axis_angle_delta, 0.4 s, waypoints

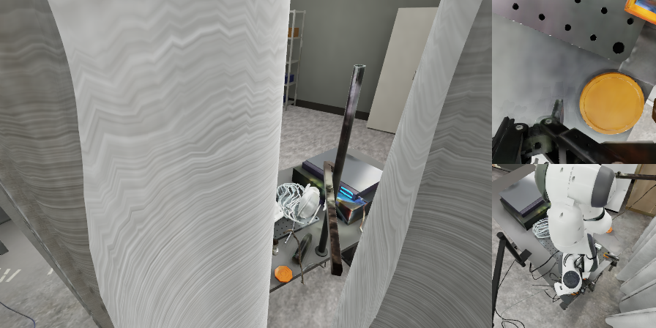R 150 -220 11, -8 10 -99, 93 37 -4, 87. Camera 391 693 805, -41 -75 -52, -88 48 0

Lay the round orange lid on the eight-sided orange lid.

position: 0.5 0.1 -1.5; rotation: -0.22 -0.96 -0.18 1.1; gripper: 8.8
